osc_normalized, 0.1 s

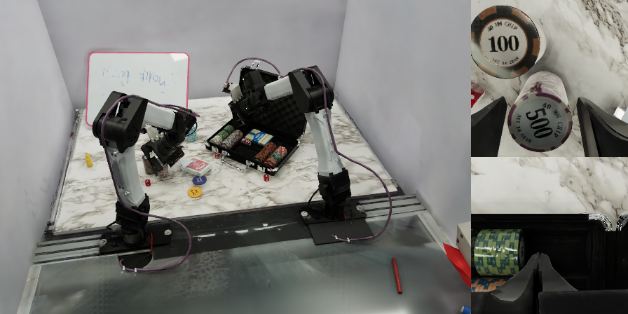R 480 -73 47, 49 56 -67, 75 -66 -1, 0. L 279 212 38, 45 40 -79, 65 -76 -2, 61. Camera -797 143 928, 77 -13 -63, -17 -99 0

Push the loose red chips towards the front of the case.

[-0.031, 0.026, -0.005, -0.001, 0.004, 0.002, 1.00, 0.000, 0.000, 0.000, 0.000, 0.000, 0.000, -0.45]
